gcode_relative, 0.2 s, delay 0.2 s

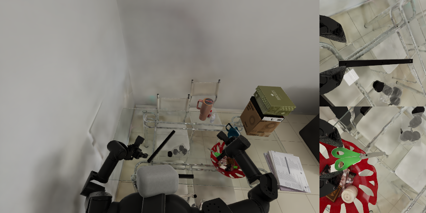R 484 -464 179, 16 14 -98, 67 -74 0, 54. L 500 131 135, 47 -32 -82, -55 -83 1, 55. Camera -119 -22 1303, 70 3 -71, 6 -100 1

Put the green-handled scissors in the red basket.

T1 G91 G1 X-8.4 Y-20.4 Z-16.1 A0.0 B0.1 C-4.4 S13.6
T2 G91 G1 X0.0 Y0.0 Z0.0 A0.0 B0.0 C0.0 S55.0
